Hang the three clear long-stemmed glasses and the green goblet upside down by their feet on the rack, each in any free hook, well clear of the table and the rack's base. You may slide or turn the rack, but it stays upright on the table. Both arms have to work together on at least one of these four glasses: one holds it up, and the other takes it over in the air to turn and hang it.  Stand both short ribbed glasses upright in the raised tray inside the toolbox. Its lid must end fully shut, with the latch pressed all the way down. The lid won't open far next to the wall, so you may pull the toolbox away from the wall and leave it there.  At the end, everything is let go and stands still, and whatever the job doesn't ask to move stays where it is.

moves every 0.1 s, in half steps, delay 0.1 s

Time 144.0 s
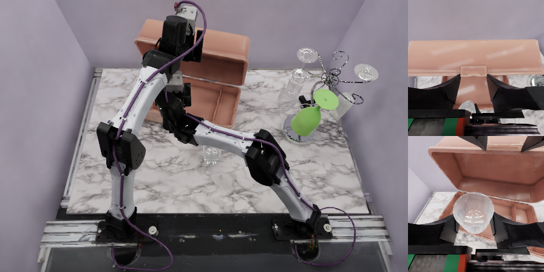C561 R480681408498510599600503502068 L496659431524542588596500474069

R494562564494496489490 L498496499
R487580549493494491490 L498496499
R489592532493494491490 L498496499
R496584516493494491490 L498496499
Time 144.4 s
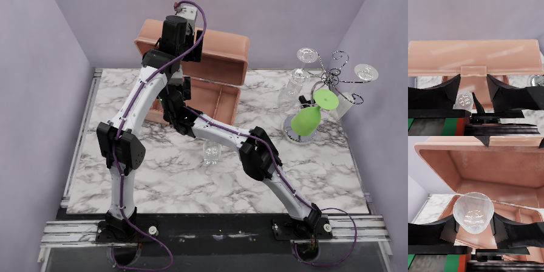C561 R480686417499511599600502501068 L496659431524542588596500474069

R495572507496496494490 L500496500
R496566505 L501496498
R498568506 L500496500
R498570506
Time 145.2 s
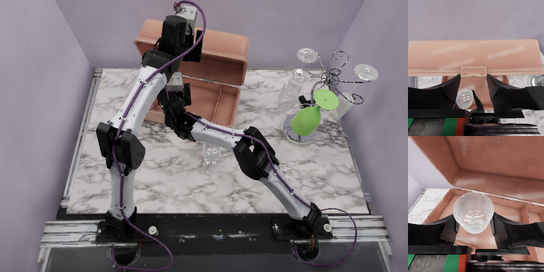C561 R479696418498512599600500502068 L496659431524542588597500474069

R500554504
R500560504496498494490
R501560503496498494490
R501556503496498494490
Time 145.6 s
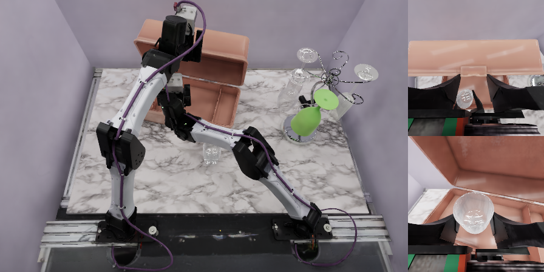C561 R479697418497511599600501503068 L496659431524542588597500474069

R503550503496498494490
R501544503498498495490
R501544503498498495490
R503544503496498494490
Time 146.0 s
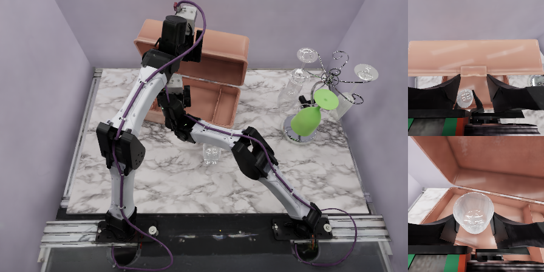C561 R479698418497511599600501503068 L496659431524542588597500474069

R503542503496498494490
R501530503495498496490
R503510503
R502504501
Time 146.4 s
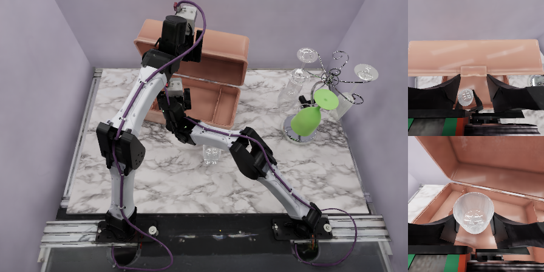C561 R479703418497512599600499504068 L496659431524542588597500474069

R502504501
R503504499
R503504499
R503504499
R503504499
R503504499
R503504499
R503504499
R503504499
R501504498
R501504498
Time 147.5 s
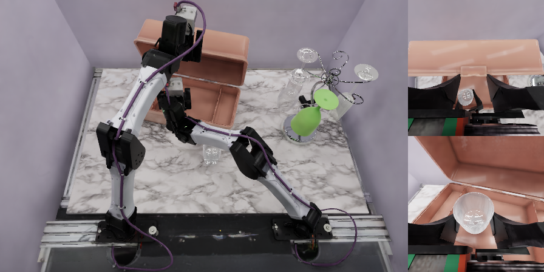C561 R479703418496513599600500504068 L496659431524542588597500474069

hold
R501504498
R501504498
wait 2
R501504498499500497518
R501504498499500497518
R501504498499500497518
R499490502
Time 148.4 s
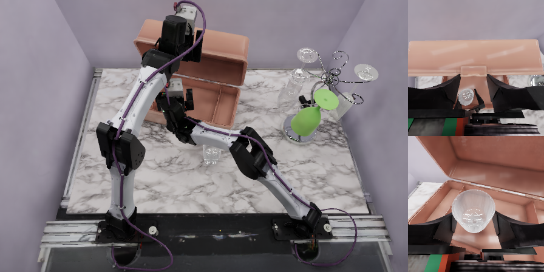C561 R480706418497515599600497504084 L495659431524542588597500474069

R497482503507500505500
R495480502506500507500
R495480502506500507500
R497482503504500506500
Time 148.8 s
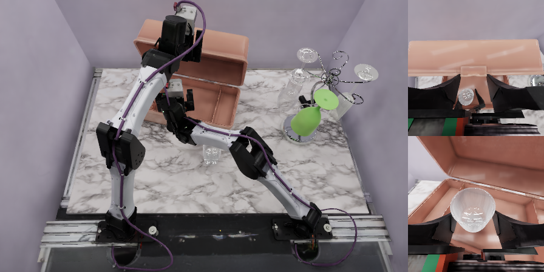C561 R480706418497515599600496504085 L495659431524542588597500474069

R497484503505500504500
R497486503
R497488501
R497492501
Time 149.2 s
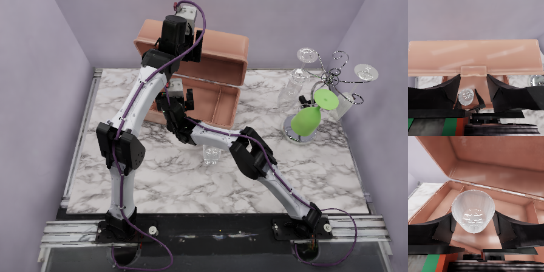C561 R480705418497514599600498504085 L495659431524542588597500474069

R497494501
R500488478
R500480457
R502470428
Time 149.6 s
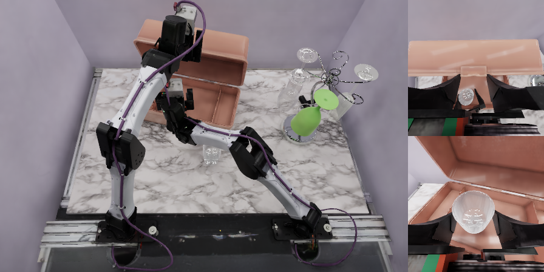C561 R480705418497513599600498504085 L495659431524542588597500474069

R505452405
R501430393504500506500
R504422392505500509500
R526432401505492510500
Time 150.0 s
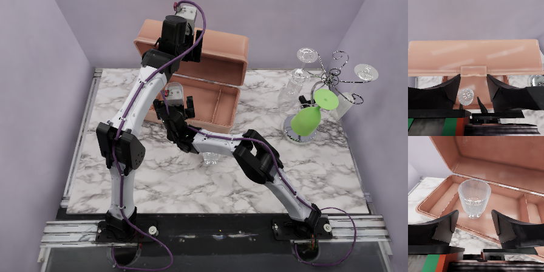C561 R480702405495514599600495506085 L495659431524542588597500474069

R550448410503482508500
R571462412502472507500
R569460411503464510500
R568464402503458510505
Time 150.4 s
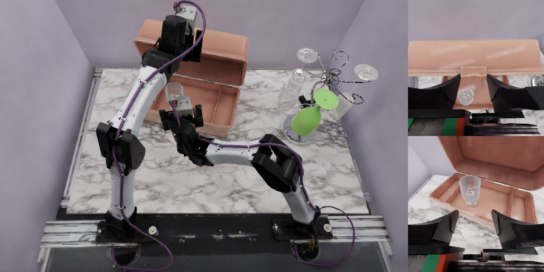C561 R488695390486514598599496514085 L495659431524542588597500474069

R569470396503454508505
R574488389502454505500
R574500387500454504500
R574516389499454502500
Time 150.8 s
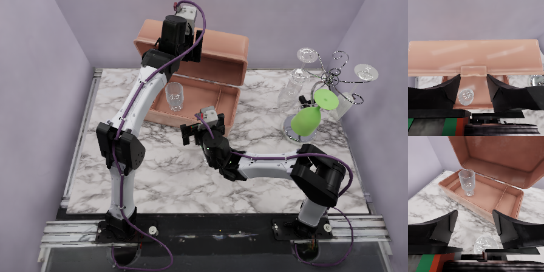C561 R503692374468514594594499533090 L495659431524542588597500474069

R575528390497454501500
R572550397494454498500
R573570402493452495500
R563598426490452492500
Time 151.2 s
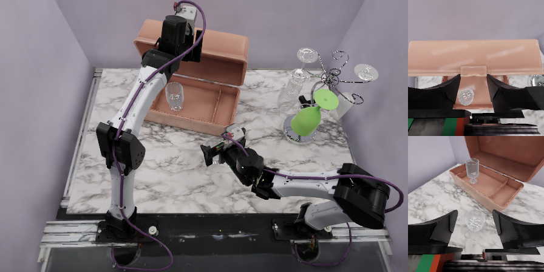C561 R517695357449514585586500552090 L495659431524542588597500474069

R553620441489452489500
R527614463489458489500
R507598477492460493500
R489554483496470499500
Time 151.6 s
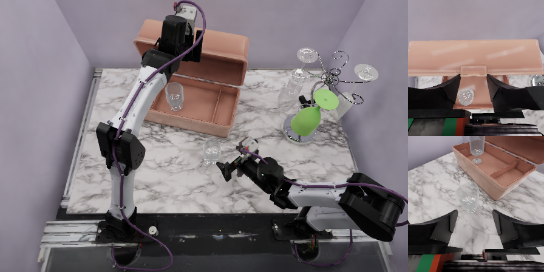C561 R529712351437524574576499565090 L495659431524542588597500474069

R486518486501478503500
R485494483504484506500
R492494486504490506500
R496502488501494503500
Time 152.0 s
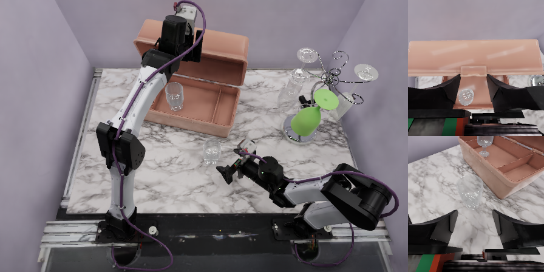C561 R528716350431524568570500571090 L495658431524542588597500474069

R499508487
R502512490
R503512493
R501510496
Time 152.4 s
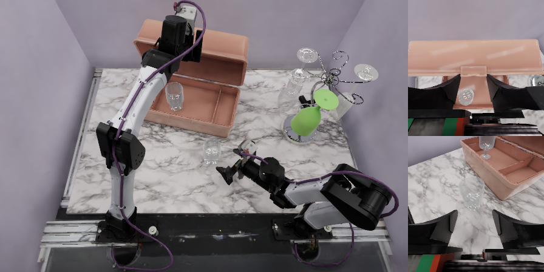C561 R528715350430522567569500572090 L495658431524542588597500474069

R501508498
R501506498
R501504498
hold
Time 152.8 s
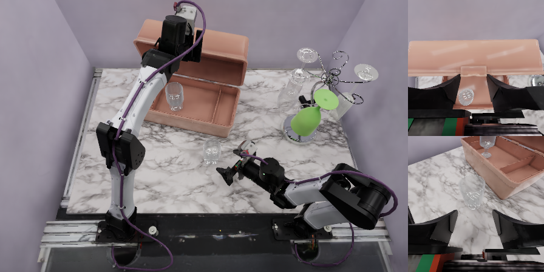C561 R528716349429523567569500572090 L495658431524542588597500474069

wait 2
R484502509
R469504518
R453502531
R441486546505502504500
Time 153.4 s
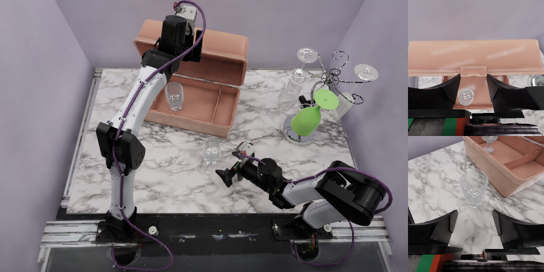C561 R526720349429527565568500574090 L495658431523542588597500474069

R440474554507502509500
R450474551507504509500
R460480547506504507500
R471478536506504507500
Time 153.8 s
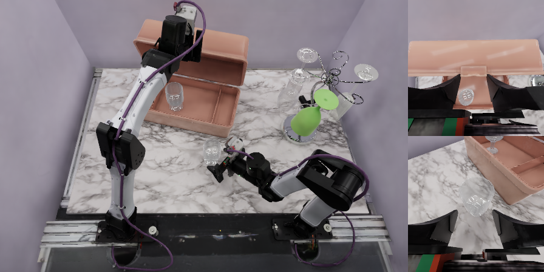C561 R519721354429527564567500574090 L495658431523542588597500474069

R474478533506504507500
R478480530506504507500
R477480532506504507500
R480480529504504506500
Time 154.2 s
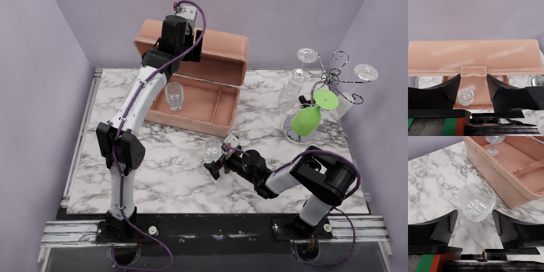C561 R516721356428527564567500574090 L495658431523542588597500474069

R480478529504504506500
R480478529504504506500
R479484531505504504500
R483488526503504503500
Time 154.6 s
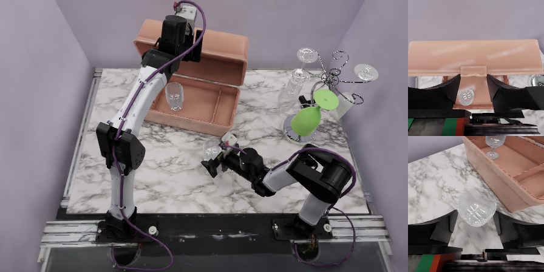C561 R514720358428526565567500574090 L495658431523542588597500474069

R489486522503504503500
R493482519505504504500
R493480519505504504500
R493480519504504506500
R493480519504504506491
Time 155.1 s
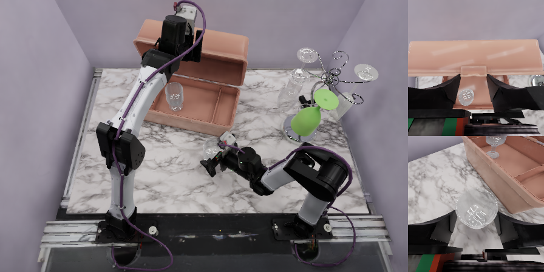C561 R513721359428526565567500574090 L495658431523542588597500474069

R494484515503504503491
R496490509501504503493
R500496506
hold
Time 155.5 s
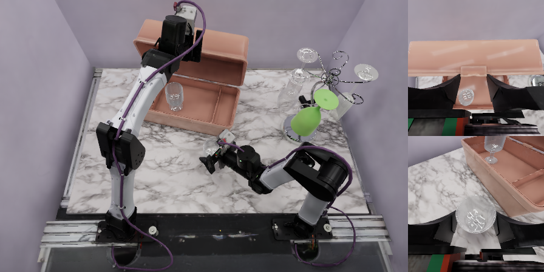C561 R512719361429524566568500574081 L495658431523542588597500474069

hold
R500502500500500500460
R499502497500500500460
R499500497500498500460
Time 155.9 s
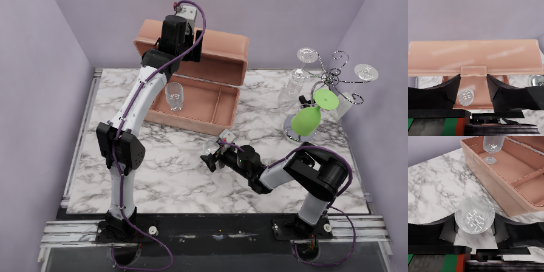C561 R512719361429524567568500573069 L495658431523542588597501474069

R499502497500498500460
R500502500500500500460
R501502498500500500460
hold
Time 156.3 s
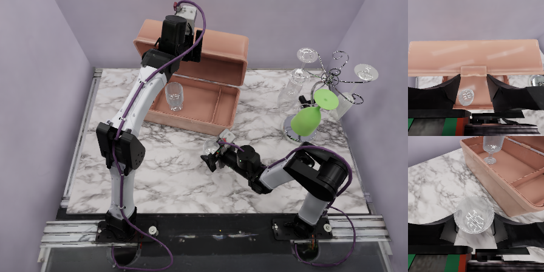C561 R512719361429523567568500573068 L495658431523542588597501474069

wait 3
R501478498
R501456498
R519426507498504499490
R536394518500508500490
R552364531505512504490
R568356540505518504490
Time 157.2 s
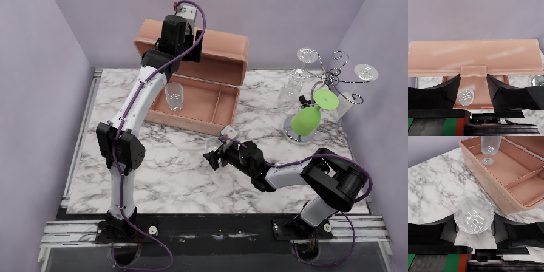C561 R515711362431526568570500571068 L495658431523542588597501474069

R575366538501518503490
R576378530496516499490
R560398532495512496490
R544412536495508496490
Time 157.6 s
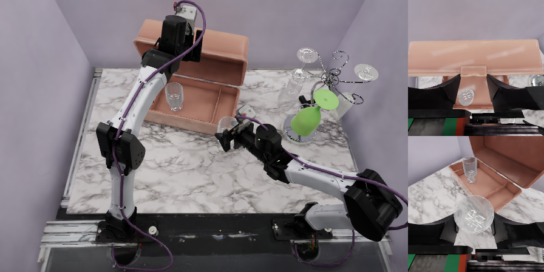C561 R526690370439521577578500562068 L495658431523542588597501474069

R501446546
R471474553
R462492543
R455496549
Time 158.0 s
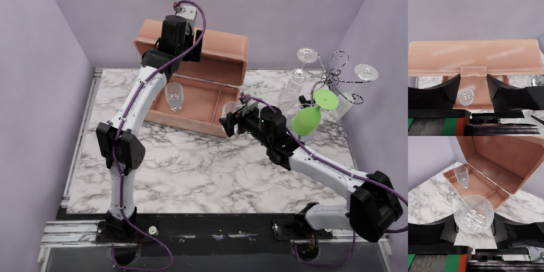C561 R528683378443525579581500558068 L495658431523542588597501474069

R451478554505496504490
R454458551510496506490
R449452558512496509490
R449452559513498510490
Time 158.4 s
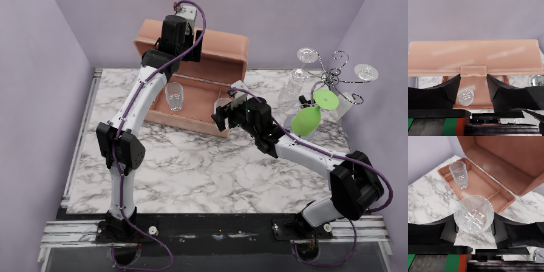C561 R522688386444531577581501559068 L495658431523542588597501474069

R453448555513498510490
R449452559513498510490
R446452561513498510490
R451448554513498510490
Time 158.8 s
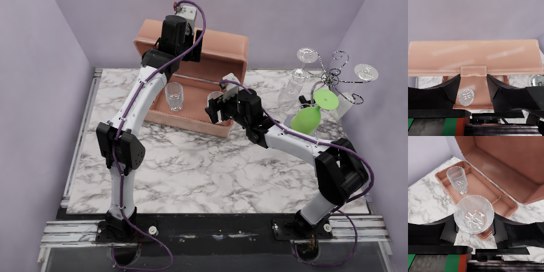C561 R516689395444531577581501559068 L495658431523542588597501474069

R448452557513498510490
R445456558512498507490
R451454549512498507490
R455478543510498506490
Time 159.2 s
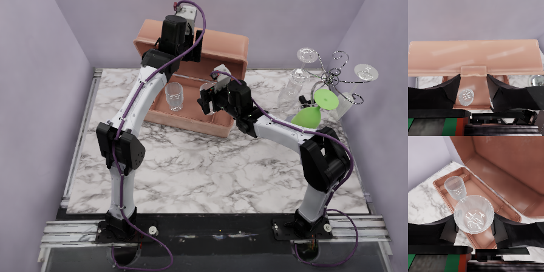C561 R509688404444528578581501559068 L495658431523542588597501474069

R466504532507498505490
R473522524509498506490
R479526515510498506490
R486502508513498510490
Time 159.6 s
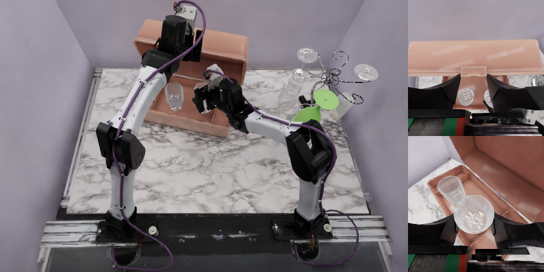C561 R505696409444531577581501559068 L495658431523542588597501474069

R488492502515498510490
R490492503513498510490
R491500501512498509490
R492506499510498506490
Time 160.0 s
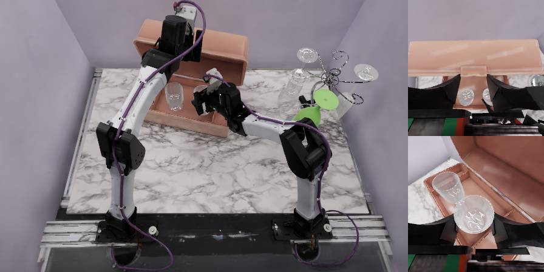C561 R504700410444529577581501559068 L495658431523542588597501474069

R493498497509498506490
R492492499510498506490
R493494497509498506490
R495498496507498505490
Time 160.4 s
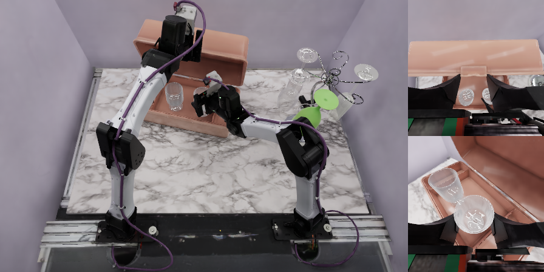C561 R504702410443527578581501559068 L495658431523542588597501474069

R495504496505498504490
R496510494
R496512494
R497510492
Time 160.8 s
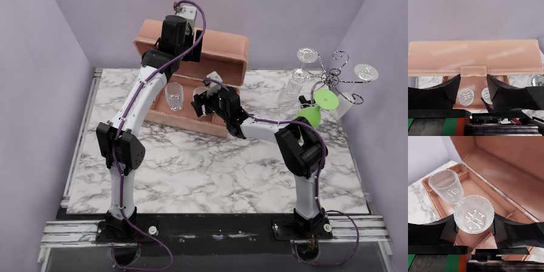C561 R504702411443525578581501559068 L495658431523542588597501474069

R497510490
R497512490
R497512490
R497512490
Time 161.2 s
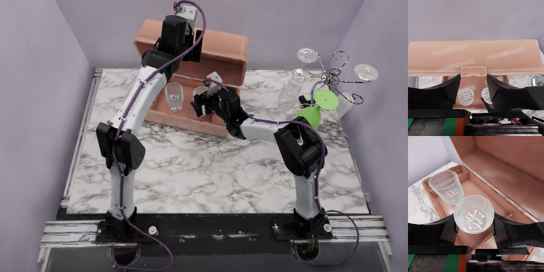C561 R504702411443523579581500559068 L495658431523542588597501474069

R497512490
R499512491
R498512493
R498512493
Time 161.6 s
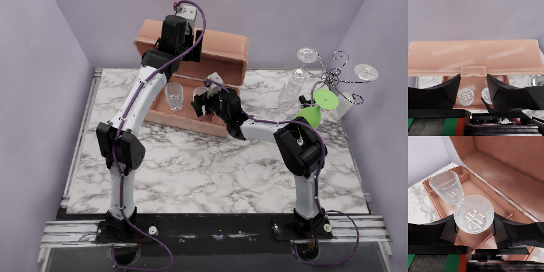C561 R504702411443522579581500559068 L495658431523542588597501474069

R498512493
R498512493
R498512493
R498512493
R498510493
R500510494
R500510494
R500510494
R500510496
R500510496
R500510496497498497519
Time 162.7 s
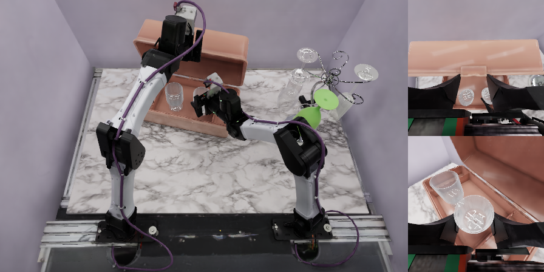C561 R504702411442522579581500559068 L495658431523542588597501474069

R500510496497498497519
R500510496497498497518
R501484509505502504500
R502460522512504509500
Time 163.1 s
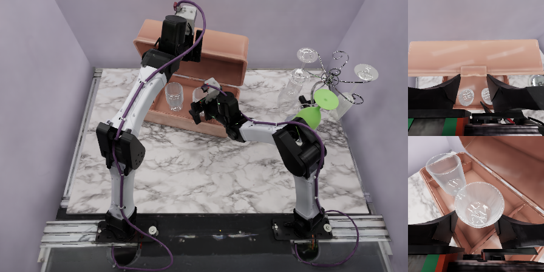C561 R503709407442530575579500561086 L495658431523542588597501474069

R501458524513504510500
R502458522513504510500
R499460519512504509500
R498466516510504506500
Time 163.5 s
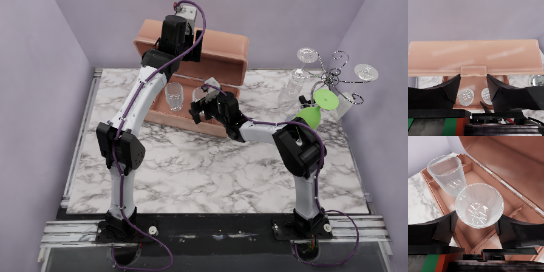C561 R503708407441529576579500561086 L495658431523542588597501474069

R500474515507504505500
R502482512505502504500
R504494506
R506502502
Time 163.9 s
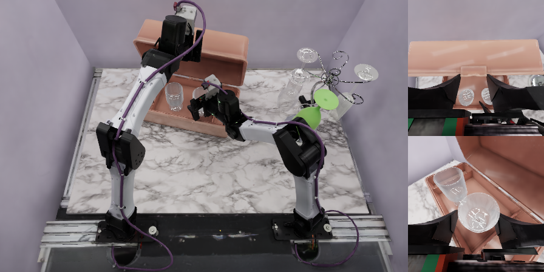C561 R502704409441523577579500561086 L495658431523542588597501474069

R517498483
R527490465
R544480442
R558462424
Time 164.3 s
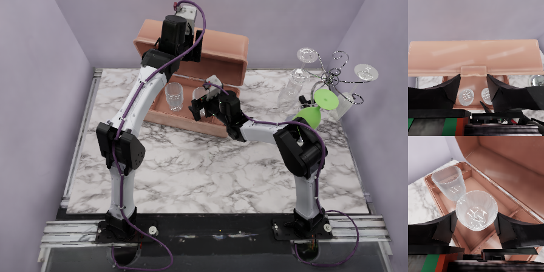C561 R504705407441525577579500561086 L495658431523542588597501474069

R562442419
R563440417
R572454414
R584472411
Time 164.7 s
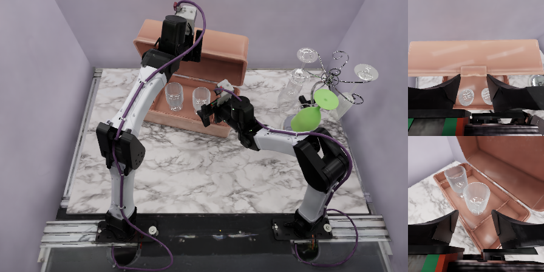C561 R513696396441522578580500560086 L495658431523542588597501474069

R597482405493500495500
R601486400492498493500
R601490396490494492500
R597498394488492491500
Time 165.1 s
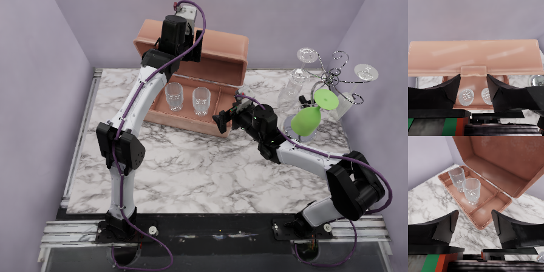C561 R527687384443519580581501558086 L495658431523542588597501474069

R582514405487492489500
R563530417485490488500
R532550441482490486500
R513564460480490486500
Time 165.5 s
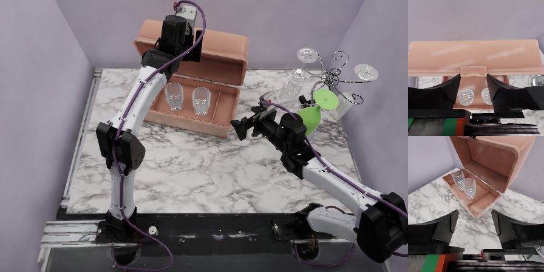C561 R541678373443515581582501558086 L495658431523542588597501474069

R502566473482490486500
R500560478485492488500
R501552481487494489500
R502548484489494489500
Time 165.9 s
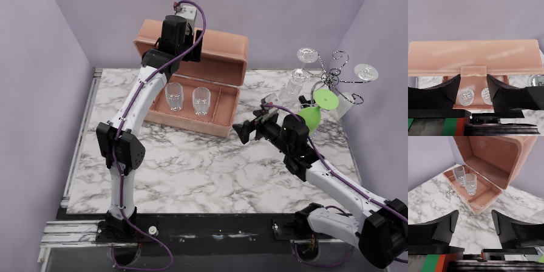C561 R541681371442519579581501559086 L495658431523542588597501474069

R501540486490496492500
R500526489494496493500
R500510496
hold
